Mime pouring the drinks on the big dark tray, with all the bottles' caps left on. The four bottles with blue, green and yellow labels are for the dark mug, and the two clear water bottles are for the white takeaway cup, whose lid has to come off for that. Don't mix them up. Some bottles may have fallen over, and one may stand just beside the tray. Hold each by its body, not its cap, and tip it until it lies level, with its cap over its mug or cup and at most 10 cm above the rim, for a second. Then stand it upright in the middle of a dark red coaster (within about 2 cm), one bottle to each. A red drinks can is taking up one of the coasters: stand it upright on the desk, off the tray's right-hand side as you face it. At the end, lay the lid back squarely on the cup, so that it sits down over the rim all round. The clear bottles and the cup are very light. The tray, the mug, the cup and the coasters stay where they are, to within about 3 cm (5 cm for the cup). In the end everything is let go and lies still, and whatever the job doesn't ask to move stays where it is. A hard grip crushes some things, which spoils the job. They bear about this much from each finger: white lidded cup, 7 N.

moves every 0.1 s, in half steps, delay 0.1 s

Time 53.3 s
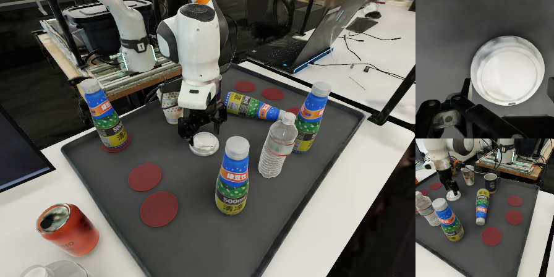C545 R494610361501600498586500552088e446469438

R466444437487516498500
R465462431485518498500
R467472426484520496500
R469474419482520497500
R471474417482520497500
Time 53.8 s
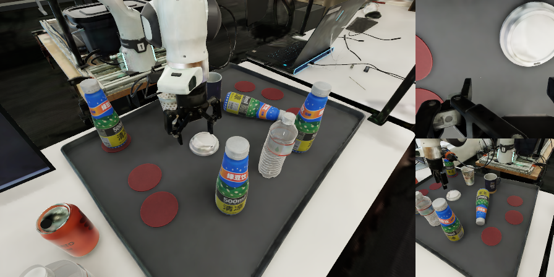C545 R488599349503599487590503544088e443465441

R472472412482520497500
R471472411482520497500
R469472411480518498500
R469476409480518498500
R467478410480518498500
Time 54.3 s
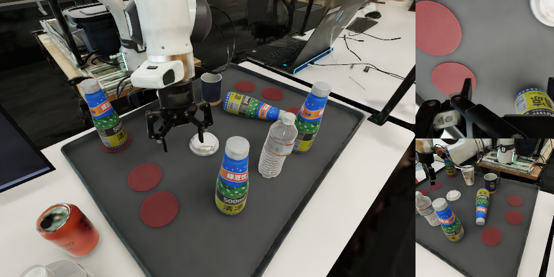C545 R481592335504597475594504533088e442465441

R466480408481518499500
R466482408481518499500
R465484406481518499500
R465486406481518499500
R465486406481518499500
